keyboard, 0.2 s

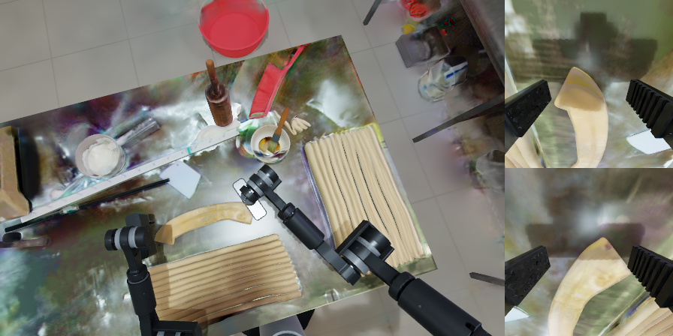R -8 1003 67, 0 100 -1, 57 -1 -82, 80. L -364 1002 -50, 1 100 0, -33 0 94, 80. Camera 1051, 0 98 19, 100 0 0

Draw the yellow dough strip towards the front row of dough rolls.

R> d1 f3 s1 L> f3
